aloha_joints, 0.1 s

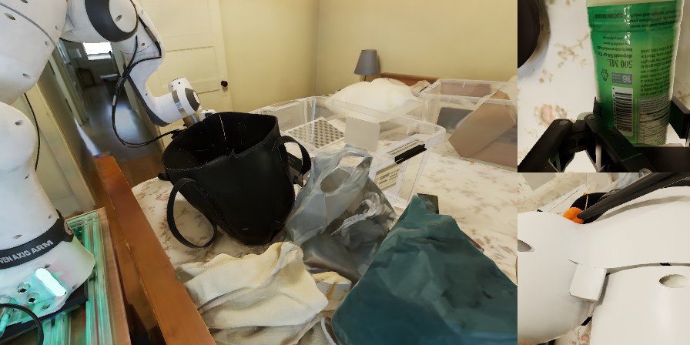R joints 37 49 3 -97 -34 142 40, 541 388 45, 22 -23 -95, -43 85 -30, 61. Camera 195 -548 545, 45 74 -51, 84 -54 -4
[0.646, 0.849, 0.061, -1.698, -0.592, 2.477, 0.690, 0.70]

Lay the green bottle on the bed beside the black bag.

[0.656, 0.858, 0.047, -1.712, -0.614, 2.522, 0.714, 0.26]
